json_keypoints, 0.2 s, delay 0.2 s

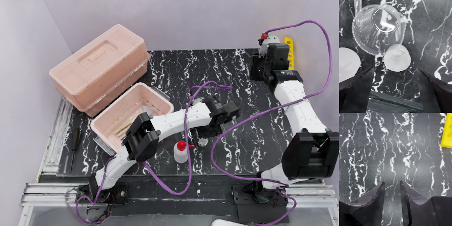R 428 -302 226, 81 1 -59, 0 -100 -1, 23. L 217 -96 75, 30 14 -94, 35 -94 -3, 66. Camera -176 11 941, 50 3 -86, 1 -100 -3
{"right": {"points": [331.2, -302.8, 296.3, 428.1, -280.2, 225.8, 428.3, -323.6, 225.5]}, "left": {"points": [180.9, -113.2, 188.1, 232.2, -136.2, 73.7, 201.9, -55.6, 76.4]}}

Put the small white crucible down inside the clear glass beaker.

{"right": {"points": [331.2, -302.8, 296.4, 428.2, -280.3, 225.9, 428.4, -323.4, 225.7]}, "left": {"points": [183.8, -111.0, 157.0, 236.5, -135.9, 43.5, 205.8, -54.7, 44.6]}}
